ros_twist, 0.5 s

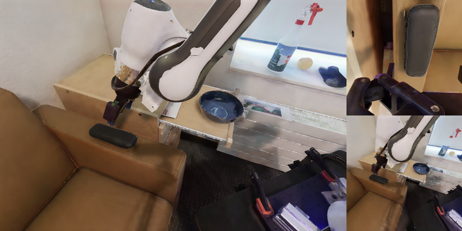R 499 443 95, 14 34 -93, -76 64 12, 85. Camera 83 430 492, 65 -28 -71, -34 -94 5

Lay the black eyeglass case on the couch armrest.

twist: {linear: {x: 0.000, y: 0.000, z: -0.001}, angular: {x: 0.00, y: 0.00, z: 0.00}}
gripper: {position: 0.085}
